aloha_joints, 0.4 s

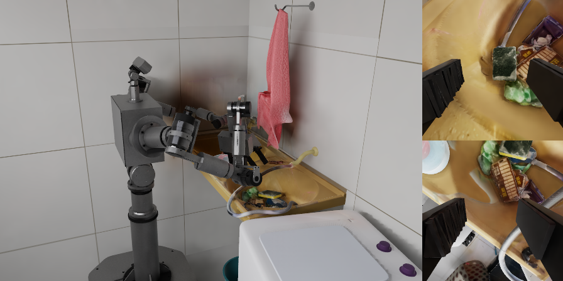R joints 153 -81 -87 -107 42 145 13, 349 -213 114, 22 14 -97, 64 -77 3, 57. L joints 17 88 -28 -62 -54 44 -10, 541 -72 29, 35 -63 -70, -91 -41 -9, 72. Camera -333 -1597 795, 35 87 -34, 93 -37 0
[0.304, 1.536, -0.483, -1.085, -0.945, 0.760, -0.171, 1.00, 2.670, -1.413, -1.513, -1.871, 0.736, 2.530, 0.219, 0.79]

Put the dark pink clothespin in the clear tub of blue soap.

[0.339, 1.443, -0.603, -1.198, -0.793, 0.855, -0.537, 1.00, 2.670, -1.413, -1.513, -1.871, 0.736, 2.530, 0.219, 0.78]
